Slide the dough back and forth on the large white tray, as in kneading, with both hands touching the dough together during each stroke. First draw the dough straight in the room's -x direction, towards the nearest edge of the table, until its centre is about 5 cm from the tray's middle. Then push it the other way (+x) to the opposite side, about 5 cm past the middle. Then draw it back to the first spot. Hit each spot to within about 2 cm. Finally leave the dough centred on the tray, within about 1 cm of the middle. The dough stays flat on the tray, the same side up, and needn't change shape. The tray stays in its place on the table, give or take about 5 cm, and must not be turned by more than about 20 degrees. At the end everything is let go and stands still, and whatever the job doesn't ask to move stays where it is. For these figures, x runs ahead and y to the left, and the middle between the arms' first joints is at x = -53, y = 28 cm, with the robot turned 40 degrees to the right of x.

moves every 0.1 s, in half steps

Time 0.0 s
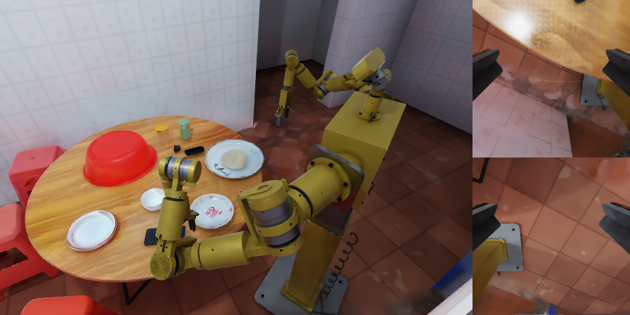C540 R570716598498600502555500584091e621666605 L451718392500600500557499582092e451671347

L505502513502502499500e500500509
L518512556505510493500e501504531
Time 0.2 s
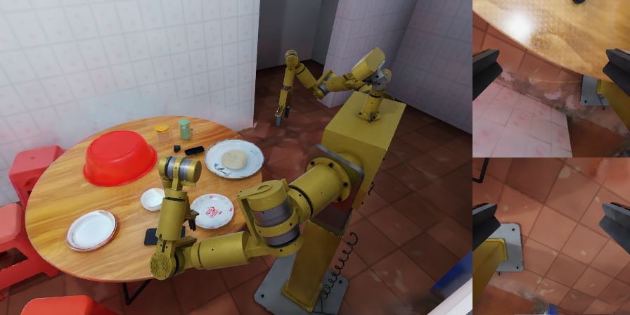C540 R570716598498600502555500584091e621666605 L451719395501600501559498581092e451672349

L535520608510522488500e504506563
L551524652513532486500e508506593
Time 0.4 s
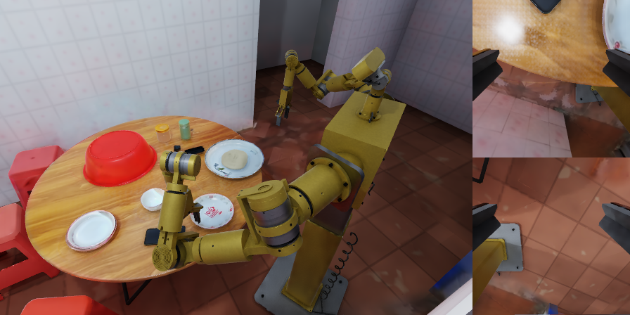C540 R570716598498600502555500584091e621666605 L455721408506600505566492574092e452672356

L567524686516538487500e515502614
L579524709518544491500e524494632
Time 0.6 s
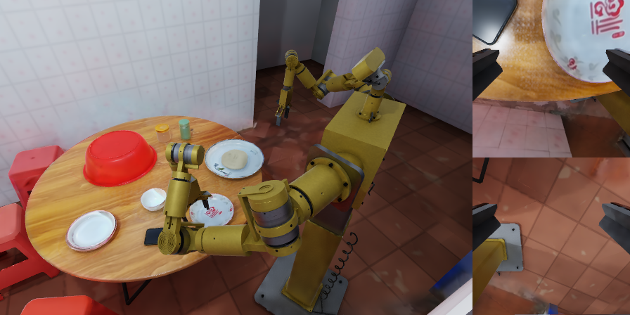C540 R570716598498600502555500584091e621666605 L462724429512599510577484562092e453672368

L586522719519548497500e536486641
L592520723519550506500e550476646
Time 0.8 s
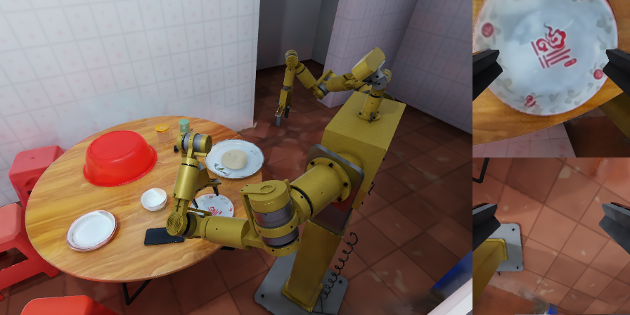C540 R570716598498600502555500584091e621666605 L470726453514598515587481546092e457670383

L590514715518552513500e560466640
L586508701519550519500e569460631
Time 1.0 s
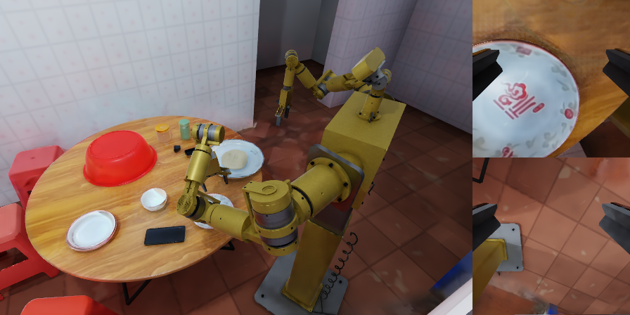C540 R570716598498600502555500584091e621666605 L478727476511597520595484526092e464666397

L578500683519546524500e573460613
L569494656517542527500e573460595
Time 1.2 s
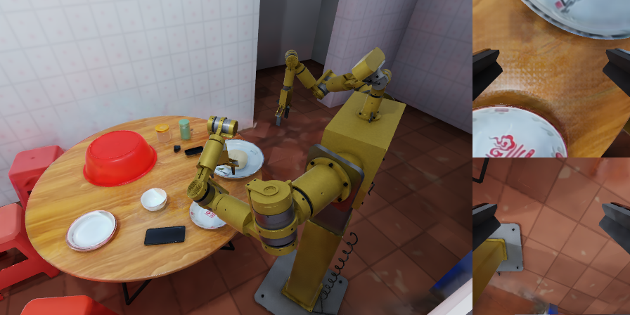C540 R570716598498600502555500584091e621666605 L484728490507597524599489513092e469663406

L556488629516536526500e567464576
L540486594513528520500e552474552
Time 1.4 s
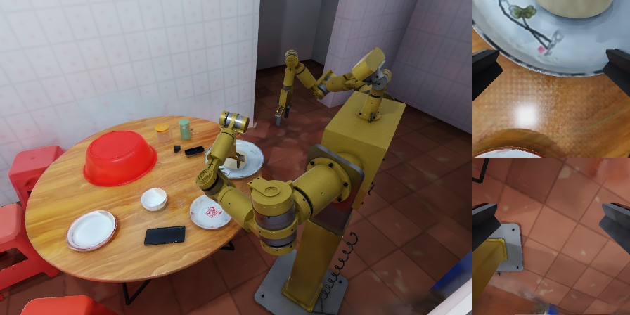C540 R570716598498600502555500584091e621666605 L490726507500595531600501496092e477658416

L526492554507516512500e534484530
L515498519503504505500e515494512
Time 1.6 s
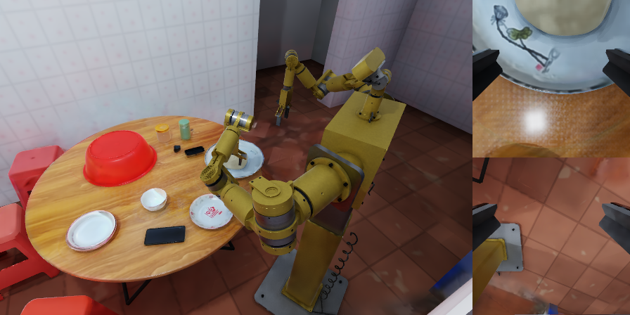C540 R570716598498600502555500584091e621666605 L491725511498595532600505492092e480657418

L505502506
L504504503
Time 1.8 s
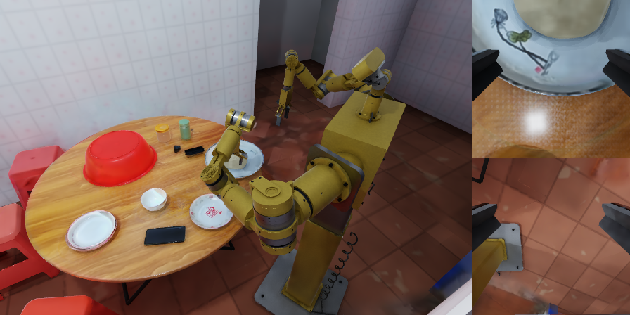C540 R570716598498600502555500584091e621666605 L492725512498594533600505492092e480657418

L504502500
L503502501
L503504501
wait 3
R487502498499504503500e494502497
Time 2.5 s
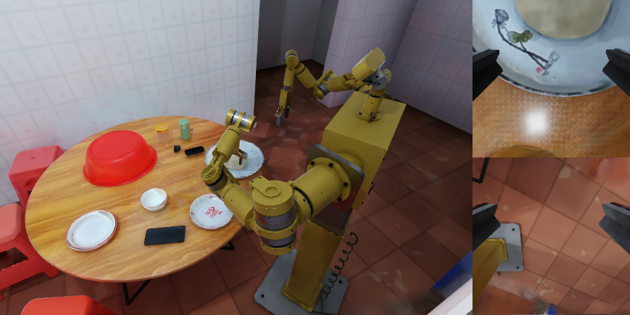C540 R570716598497600502555500583091e620667605 L492725512497594533600506492092e480657418

R454506486495516507500e479508486
R413512471490530512500e460516471
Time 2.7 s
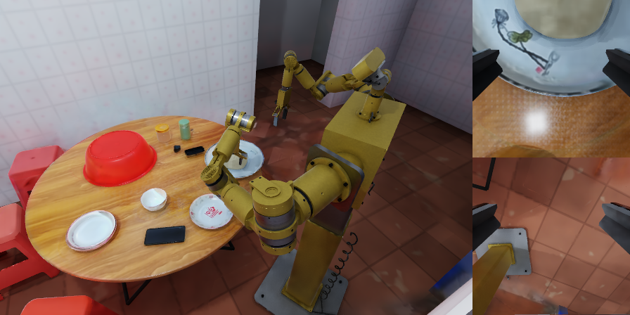C540 R564717597494600500563504578091e618668603 L492725512497594533600505492092e480657418

R380516457486542516500e443520456
R357518444482550518500e432524443
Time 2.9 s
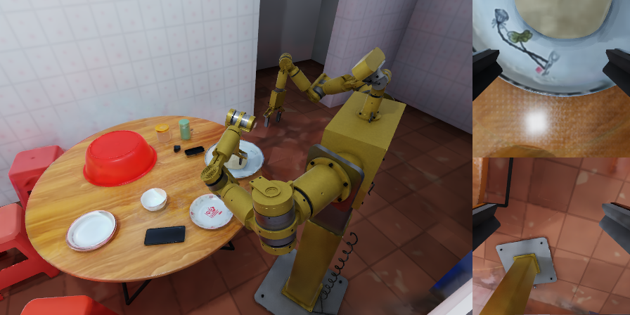C540 R550719593487599497576512564091e612670598 L492725512497594533600505492092e480657418

R346520434482554516500e423520432
R345520424481554515500e421516422
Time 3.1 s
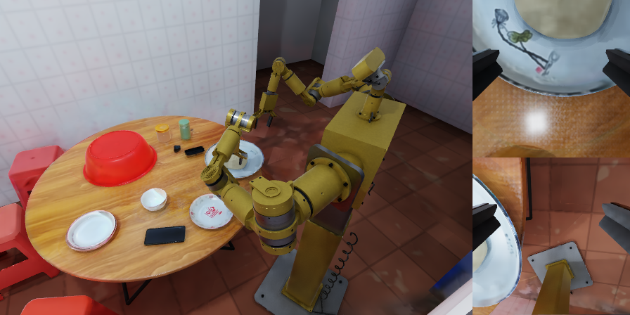C540 R533721587480598494587521544091e604672591 L492725512497594533600505492092e480657418

R352518417480552513500e422510417
R368518412481548508500e428504416
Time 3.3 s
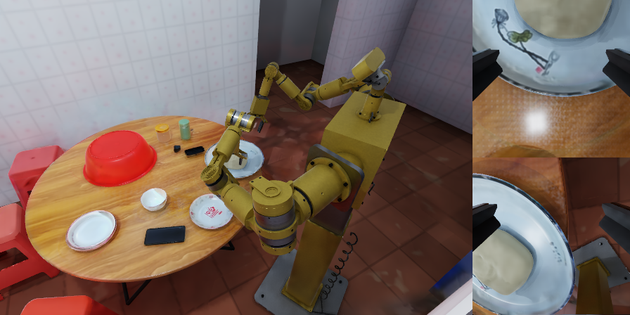C540 R517724580474596492594527523091e596673582 L492725512497594533600505492092e480657418

R386516413485540506500e437496418
R409510421487532505500e451496429
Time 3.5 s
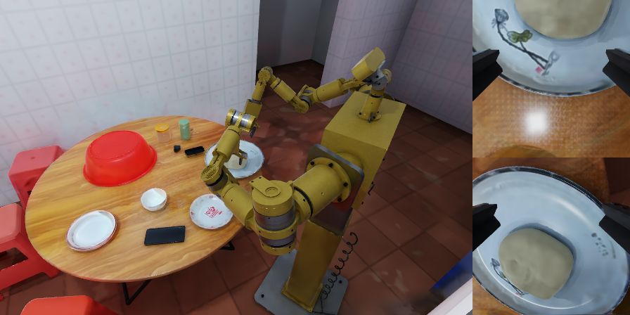C540 R506726572471595492595529506091e590672574 L492725512497594533600505492092e480657418

R437508436490524503500e464494444
R462502457495512503500e481496467
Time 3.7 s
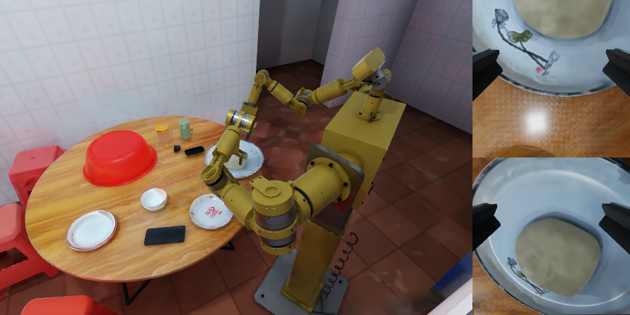C540 R500726566470595491595530498091e587672569 L492725512497594533600505492092e480657418

R485500481e491496487
R497500495
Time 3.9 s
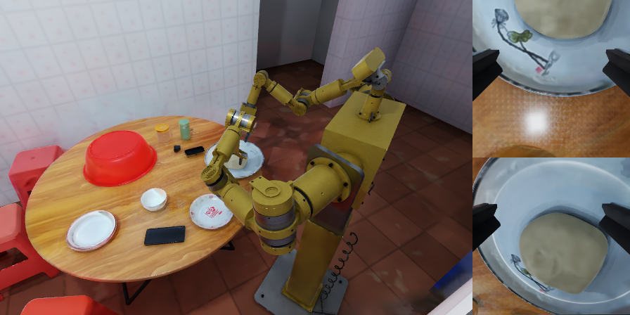C540 R499726565469595491595531497091e586672568 L492725512497594533600505492092e480657418

hold
hold
hold
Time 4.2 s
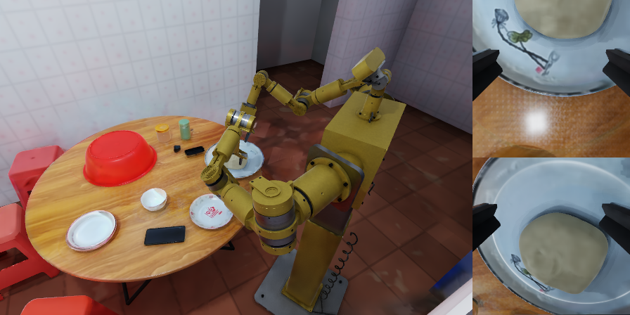C540 R499726565469595491595531497091e586672568 L492725512497594533600505492092e480657418

R498506501500500500460 L507508505499498498460
R498514501500500500460 L515516508501496497460
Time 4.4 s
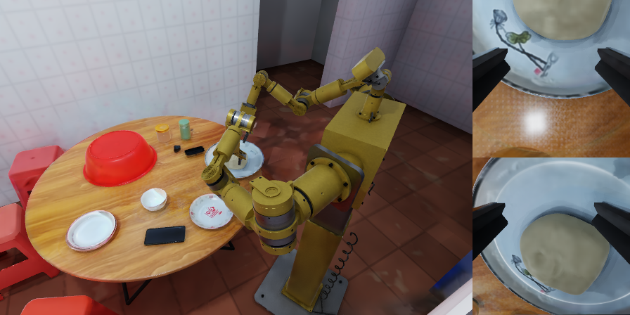C540 R499726565469595491595531497071e586672568 L492726513498594533600505494071e481657419

R498518501499500498460 L520520508503496496460
R496516502500500500460 L519522506503498496460
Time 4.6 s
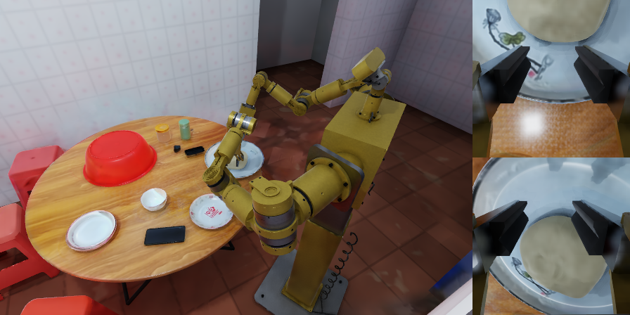C540 R498728565469595491595531496037e586672568 L494728514498594534600504495037e481659418

R498508501500500500460 L513514502501498497460
R500514500500500500470 L507516501499498498470e495498498
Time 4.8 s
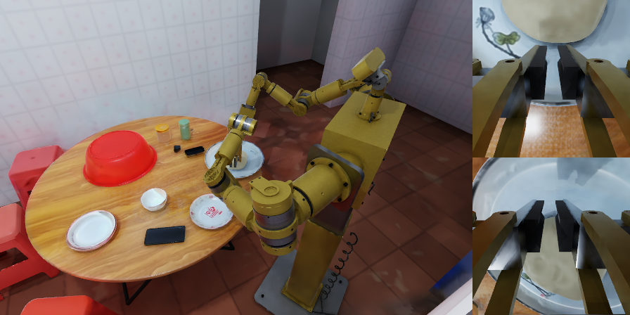C540 R498729566469595491595531496005e586673568 L496730514499594534600502495005e482660418

R500518500500500500489 L504524503502498499489e493502495
R502522499 L500528500502498499500
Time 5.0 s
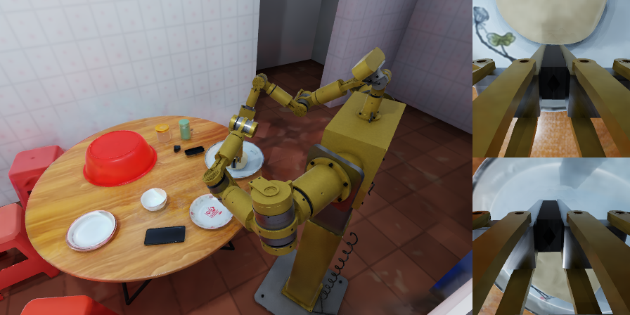C540 R498731566469595491595531496000e587673568 L496732515499594535600502496000e481660418

R500520500 L502524499501498497500
R502520499 L504522498499496498500
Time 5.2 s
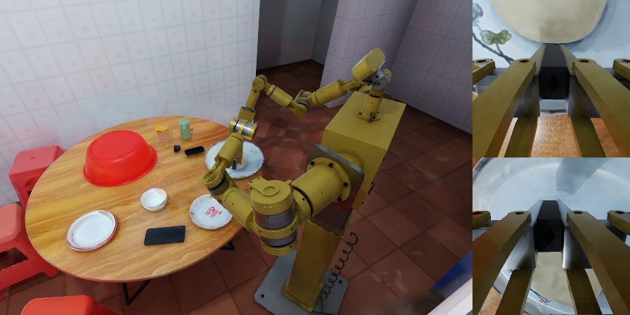C540 R498733566469594491595531496000e587674567 L497734514500593536600501497000e481661417

R502518499 L504522500
R500514500 L503516501502498499500
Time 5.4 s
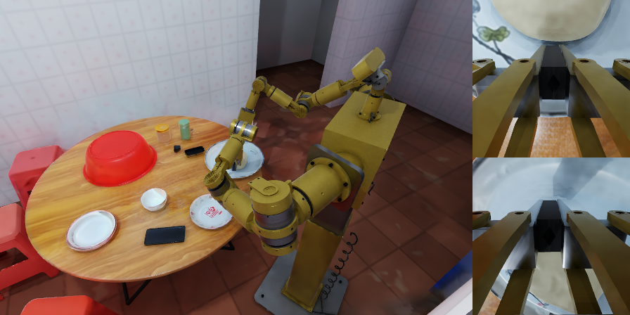C540 R498735566469595491595531496000e588675567 L497736515499593536600501499000e482662417

R499512498 L503514501e493500495
R501512497 L502516499e495496498
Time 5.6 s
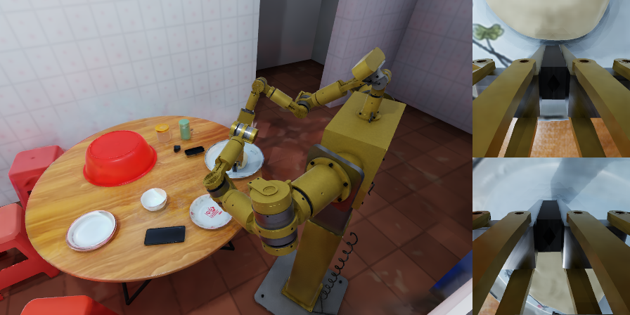C540 R497736565469595491595531496000e588675567 L498739515500593536600500499000e481663416

R501508497 L496508500
R501508497 L498506501
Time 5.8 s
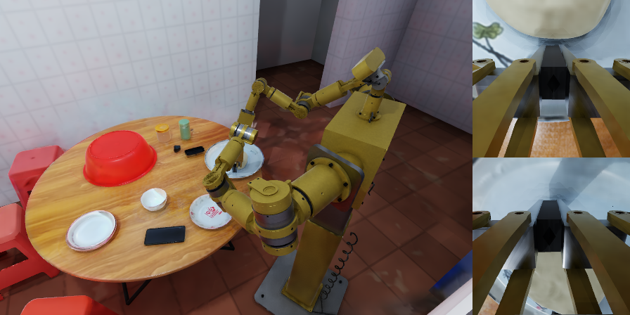C540 R497737565469595491595531496000e588676567 L498739515500593536600501499000e481663416

R501510497 L498510501
R502510495 L500508504
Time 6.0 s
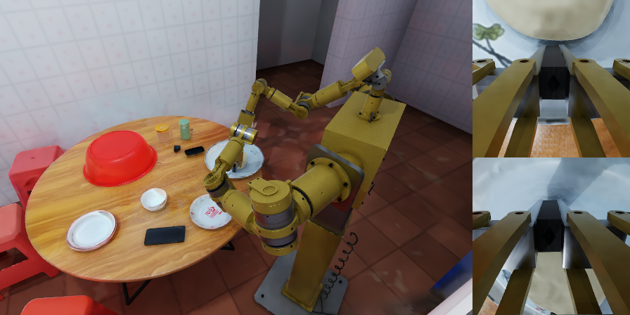C540 R498738565469595491595531496000e588676566 L497740515500593536600501499000e481663416

R502508495 L501506506
R501504493 L502504508
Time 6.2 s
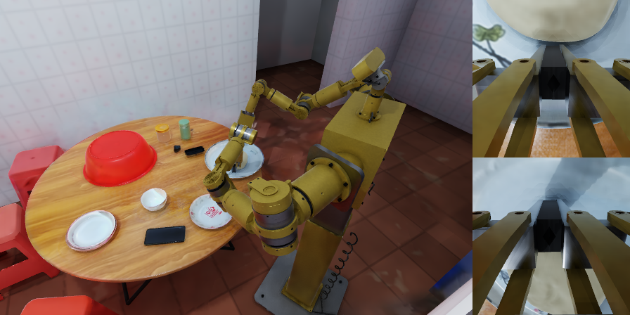C540 R498739564469595491595531497000e589677566 L497740516499593536600501500000e482663417

R500502491 L502502508
R500500491 L501500506e499484507
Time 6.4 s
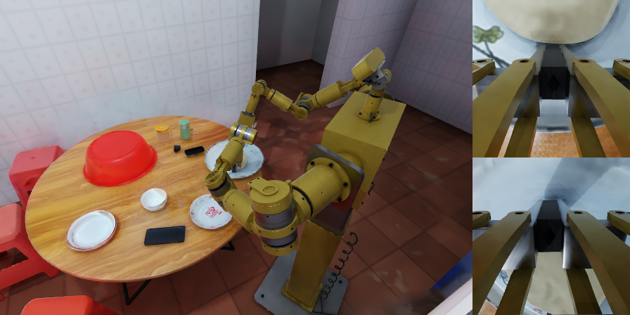C540 R498739564469595491595531497000e589677566 L497741516499593536600501500000e482663417

R501500493 L501498506e497482506
R500500496 L494496505
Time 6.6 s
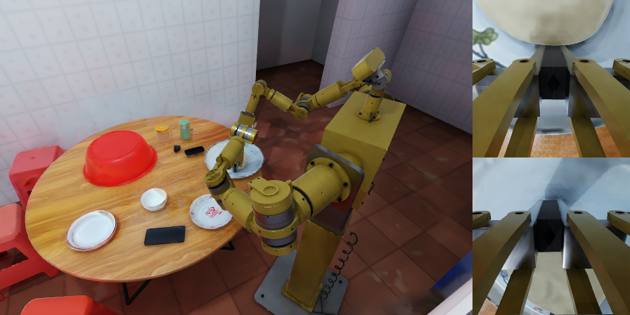C540 R498739563469595491595531497000e589677565 L498741517500593536600500499000e482661418

R499500494 L497498504
R500500496 L499500503
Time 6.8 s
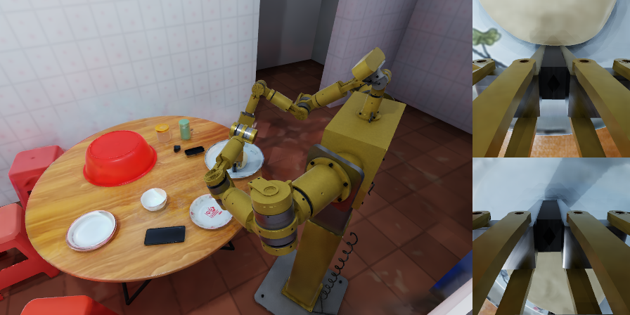C540 R497739562469595491595531497000e588677565 L497741517500593536600500499000e482661418

R500500496 L500500504
R502500495 L500498504
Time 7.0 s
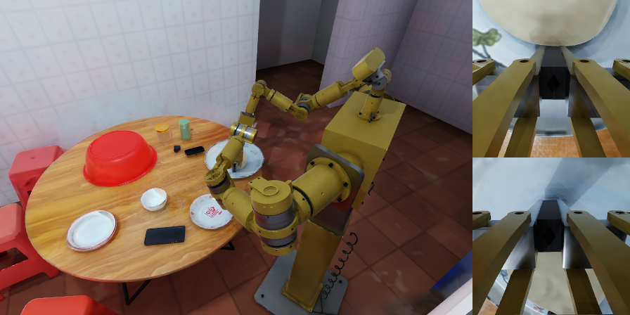C540 R497739562469595491595531497000e588677565 L497741517500593536600500500000e482660418

R501500493 L500498504
R499500494 L500498504
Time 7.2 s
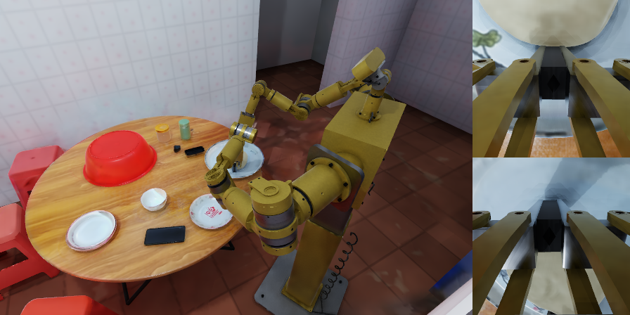C540 R498739562469595492595531497000e588677565 L497741517500594535600500500000e483660418

R500500496 L500498504e496486505
R501500493 L500498504e495484503
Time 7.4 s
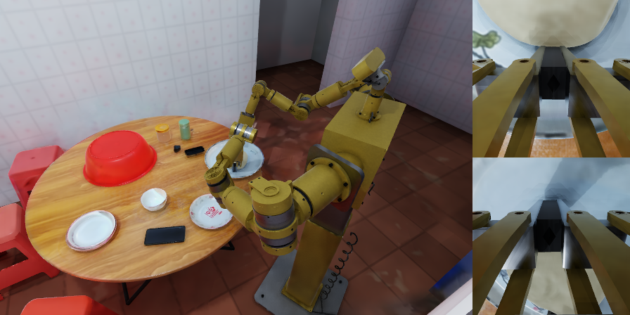C540 R498739562469595492595531497000e588677564 L497741518500594535600500499000e482659419

R501500493 L496496505
R501500493 L497498504
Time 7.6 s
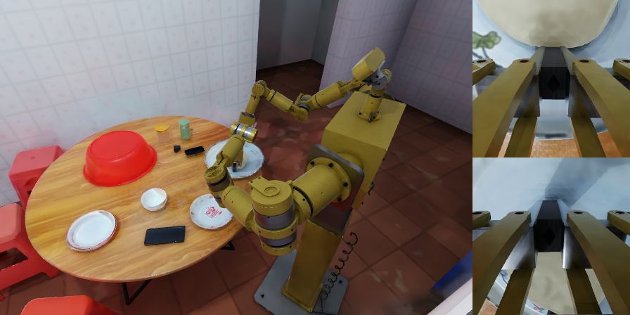C540 R498739562469595492595531496000e588678564 L497741518500594535600501499000e482658419

R501500493 L499498503
R499498494 L499498503
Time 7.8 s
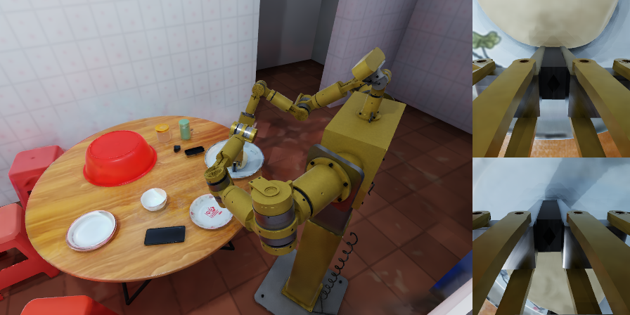C540 R498739561469595492595531496000e588678564 L497741518500594535600500499000e482658419

R500500496
R500500496
R500500496
hold
R500500496
hold
R500500496
R503498496 L504494503
R505498497 L506492503
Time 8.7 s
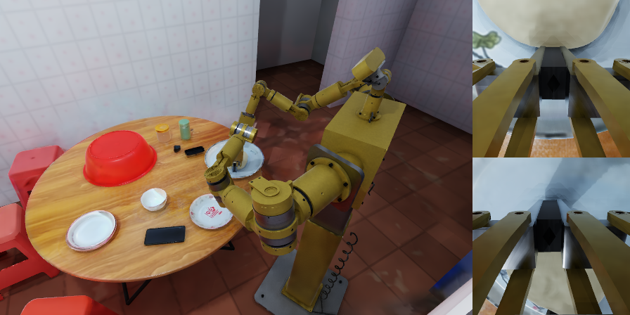C540 R498738561469595492595531497000e589678564 L497741518500594535600501499000e482658419

R515500499 L516494505
R525500500 L525496505
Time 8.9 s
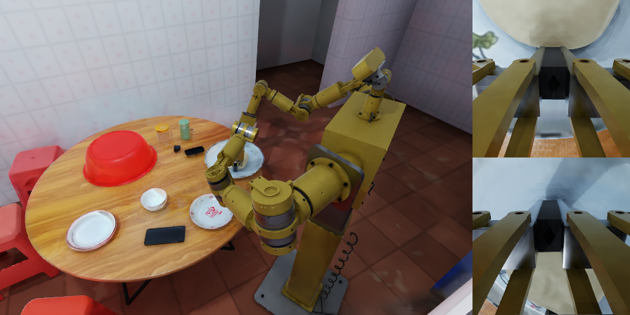C540 R500738561469595492595531497000e590679565 L499741518499594535600501500000e483658420

R529502503 L528498506
R524502503 L526498507
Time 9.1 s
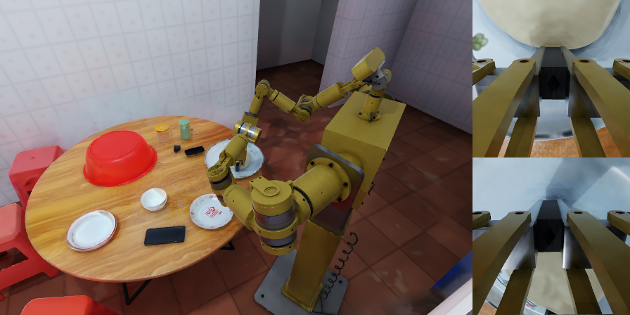C540 R503738562469595492595531497000e592681566 L502741518499594535600501500000e484658421

R524502503 L526498507e507486510
R528502501 L528498506e507484510
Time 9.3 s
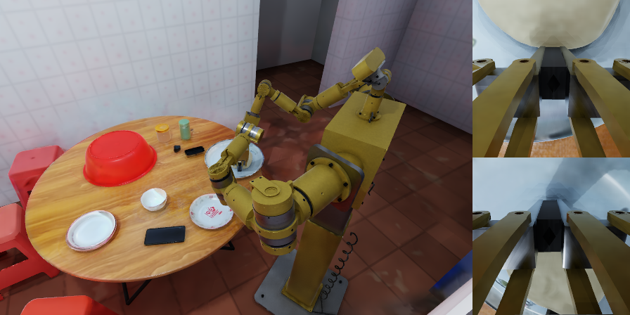C540 R505738562469595492595531497000e594682567 L505741519500594535600501500000e485657421

R528502501 L524496508
R523502501 L523496506
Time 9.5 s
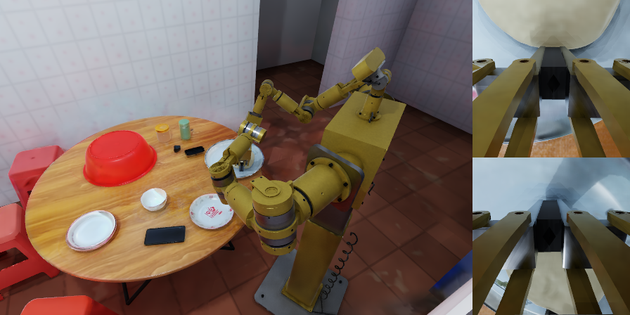C540 R508738562469595492595531497000e595684568 L507741519500594535600501499000e486656422

R516502501 L518496504
R509502500 L511498503
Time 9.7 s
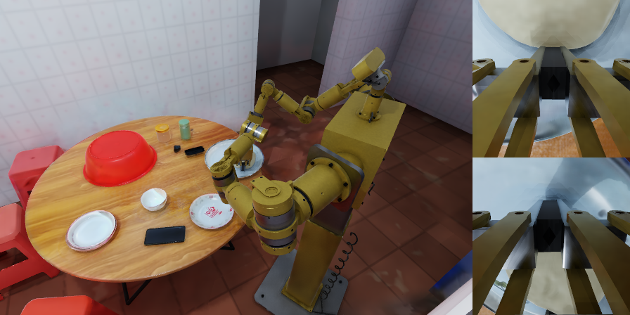C540 R510738563469595492595531497000e596685568 L509741519499594535600501499000e487656423

R502500499 L502498504
R496498497 L495496503
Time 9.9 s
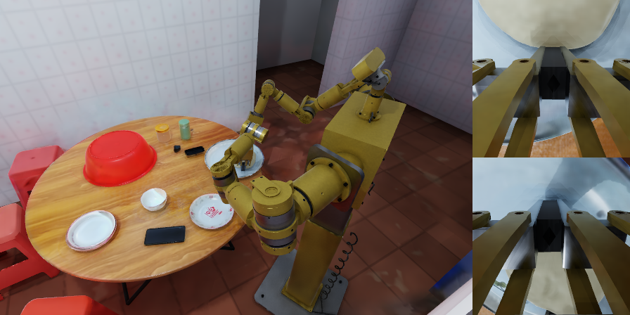C540 R510739563469595492595531497000e596685568 L509741519500594535600501499000e487656423

R484498495 L485496501e486484499
R474498493 L475498500e482482496
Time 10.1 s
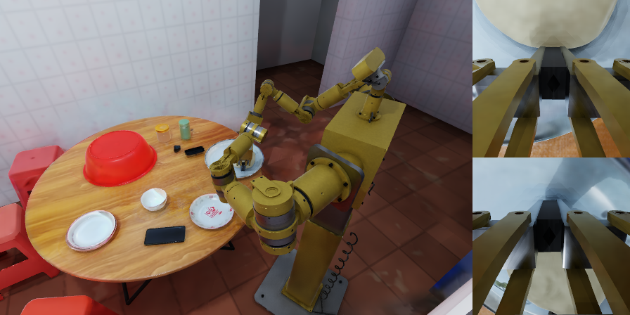C540 R508738563469595492595531496000e595684568 L508741519500594535600500499000e486655423

R471498493 L464496501
R471498493 L469498501
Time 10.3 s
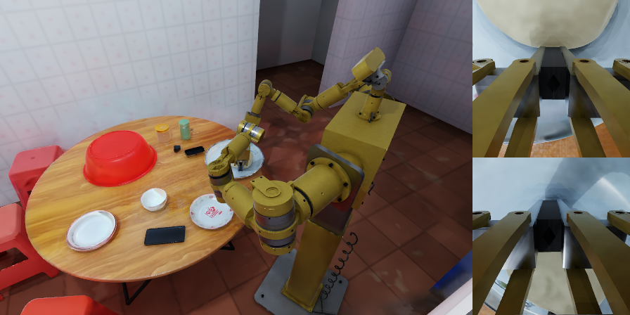C540 R505739563469595492595531496000e593682567 L505741519500594535600501499000e484654422

R473498492 L470498500
R473498492 L470498500
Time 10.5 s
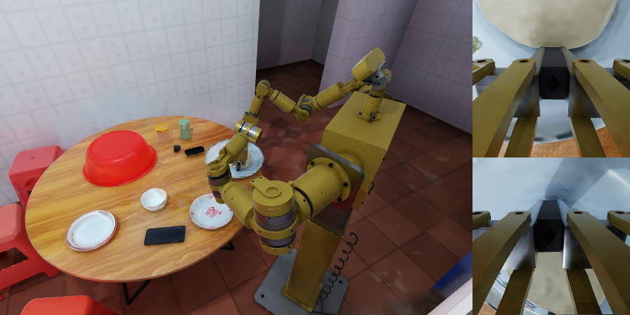C540 R502738562469595492595531496000e591680566 L502741519500594535600501499000e483654421

R471498493 L470496500
R471498493 L470496500
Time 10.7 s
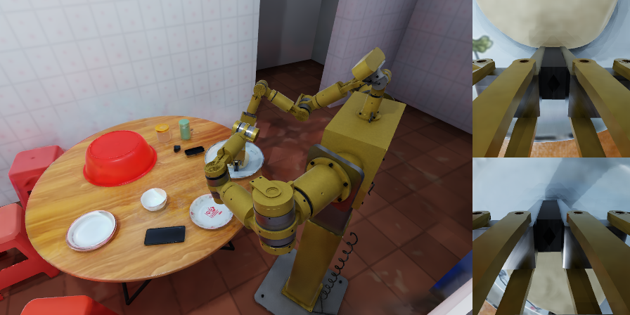C540 R499738562469595492595531496000e589678565 L499741519500594535600501499000e482654420

R471498493 L470498500
R471498493 L470498500
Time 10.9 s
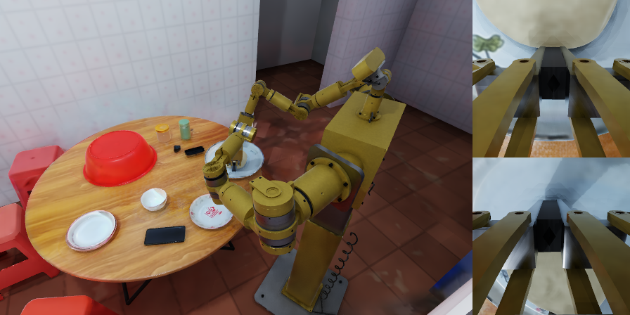C540 R496738562469595492595531496000e587676564 L496741518500594535600501499000e480654420

R471496493 L470498500
R473496492 L471498502
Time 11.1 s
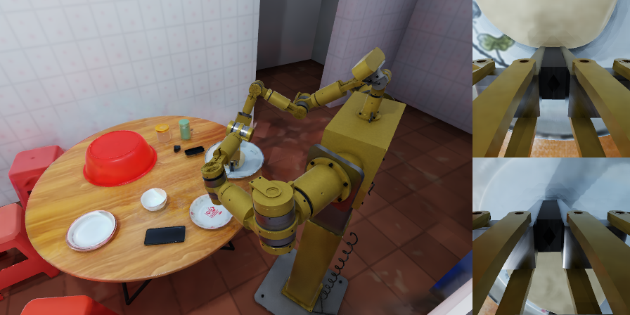C540 R493738562469595492595531496000e585674563 L493741518500594535600501499000e479654419

R473498492 L473498501
R471498493 L470496500
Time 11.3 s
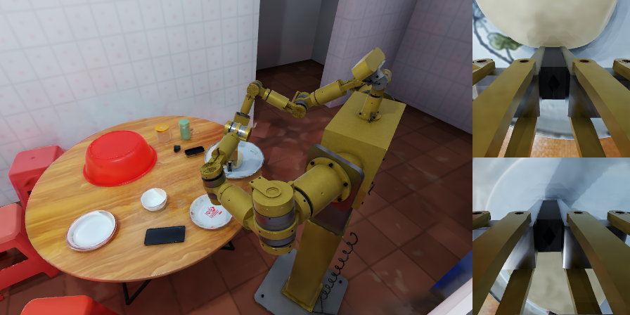C540 R490738561469595492595531496000e583671562 L490741518500594535600500499000e478653418

R471496493 L470496500e488488495
R473496492 L472498499
